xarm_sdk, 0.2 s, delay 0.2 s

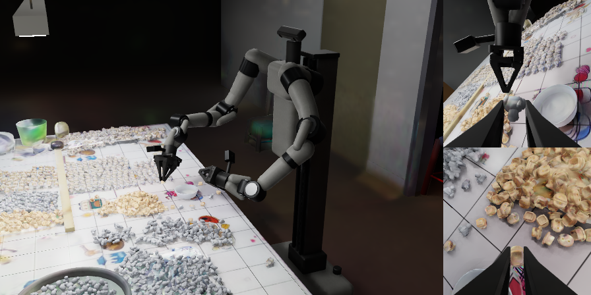R 556 53 83, 38 57 -73, 61 -75 -26, 12. L 425 161 133, 48 -88 -1, -71 -38 -59, 20. Camera 887 1715 825, -31 -89 -34, -95 33 0
right.set_servo_cartesian([556.3, 53.1, 82.7, -160.5, -39.2, 26.8])
right.set_gripper_position(115)
left.set_servo_cartesian([425.3, 160.9, 132.8, -91.3, -54.0, -150.1])
left.set_gripper_position(186)

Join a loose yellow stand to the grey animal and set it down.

right.set_servo_cartesian([522.8, 62.7, 105.2, -139.4, -41.3, 14.9])
right.set_gripper_position(0)
left.set_servo_cartesian([425.2, 160.9, 132.8, -91.4, -54.0, -149.9])
left.set_gripper_position(0)
